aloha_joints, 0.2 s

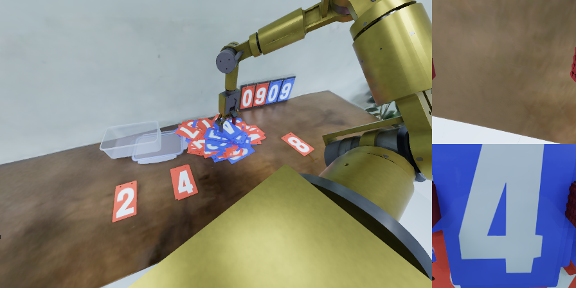R joints 35 76 -55 -79 -43 -62 33, 481 -415 40, 1 -1 -100, -3 100 -1, 77. L joints -143 -81 108 -106 -41 150 -42, 439 437 105, 0 0 -100, -1 -100 0, 83. Torso joints 322. Base. Head -35 48. Camera 51 -34 557, 54 -38 -75, -59 -81 -1
[-2.489, -1.421, 1.886, -1.852, -0.723, 2.617, -0.727, 1.00, 0.615, 1.325, -0.952, -1.378, -0.742, -1.079, 0.581, 0.93, 0.322, 0.000, 0.000, 0.000, -0.610, 0.834]

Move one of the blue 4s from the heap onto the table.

[-2.489, -1.421, 1.886, -1.852, -0.723, 2.617, -0.727, 1.00, 0.617, 1.326, -0.948, -1.368, -0.740, -1.094, 0.579, 0.87, 0.322, 0.000, 0.000, 0.000, -0.608, 0.833]
